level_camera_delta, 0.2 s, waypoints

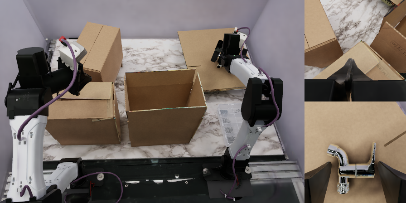R 390 806 713, 36 58 73, 90 -1 -43, 84. L -189 587 430, 56 42 72, 79 0 -61, 0. Camera 933, 3 86 51, 100 -4 0

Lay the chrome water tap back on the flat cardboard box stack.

R500490490500499500501 L499500500500501500500
